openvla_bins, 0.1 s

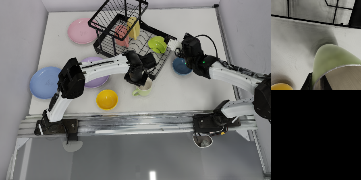R 239 -244 955, 1 -70 71, -27 68 68, 49. L 12 -38 1022, 8 30 95, 92 35 -19, 16. Camera 1009, -2 -40 -92

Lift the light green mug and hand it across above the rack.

128 128 128 128 128 128 133 128 128 128 128 128 128 38
